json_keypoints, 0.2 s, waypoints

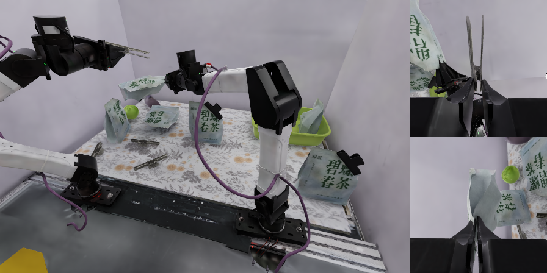R 359 117 309, 78 58 -22, -7 -26 -96, 0. L 216 205 443, 100 -1 -2, 2 -19 98, 12. Camera -365 -186 576, 80 17 -57, 20 -98 -1
{"right": {"points": [264.8, 47.8, 335.3, 359.7, 120.1, 319.2, 358.2, 114.8, 299.6]}, "left": {"points": [95.9, 206.6, 445.9, 216.2, 202.4, 458.7, 215.5, 208.4, 427.4]}}

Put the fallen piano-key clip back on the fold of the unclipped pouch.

{"right": {"points": [273.8, 52.0, 353.9, 374.8, 117.5, 357.3, 373.8, 117.0, 337.3]}, "left": {"points": [109.0, 203.4, 443.3, 228.7, 212.2, 452.9, 228.3, 216.0, 433.3]}}
